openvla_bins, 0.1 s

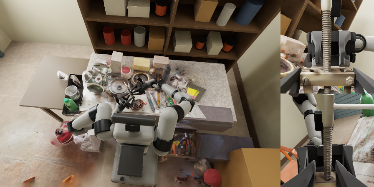R -65 -4 1162, -86 48 -19, -43 -48 76, 25. L -69 18 1177, 68 -73 0, 49 46 -74, 64. Camera 1178, 2 -48 -88

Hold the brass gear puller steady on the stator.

134 122 128 133 131 124 73 128 128 128 128 128 128 65
